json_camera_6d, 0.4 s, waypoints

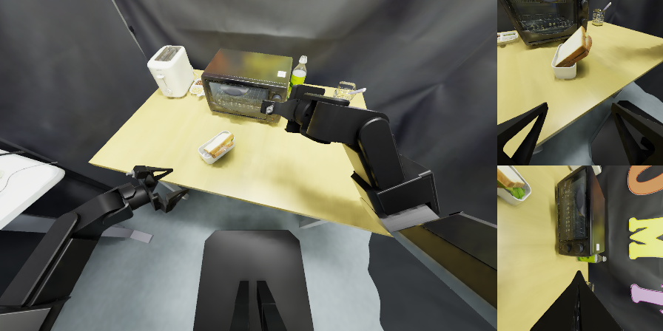R 112 -170 392, -19 -53 83, 14 -85 -51, 0. L -239 51 465, 65 -34 68, 70 62 -36, 99. Base. Camera 500, 0 -50 -87
{"right": {"position": [0.112, -0.170, 0.392], "rotation": [-0.972, -0.020, -0.236, 0.141, -0.849, -0.510], "gripper": 0.000}, "left": {"position": [-0.239, 0.051, 0.465], "rotation": [0.302, -0.710, -0.636, 0.701, 0.617, -0.357], "gripper": 0.099}, "base": [0.000, 0.000, 0.000]}

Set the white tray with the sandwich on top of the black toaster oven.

{"right": {"position": [0.112, -0.170, 0.393], "rotation": [-0.971, -0.034, -0.235, 0.151, -0.852, -0.501], "gripper": 0.000}, "left": {"position": [-0.239, 0.050, 0.465], "rotation": [0.306, -0.704, -0.641, 0.698, 0.623, -0.352], "gripper": 0.099}, "base": [0.019, -0.006, 0.013]}
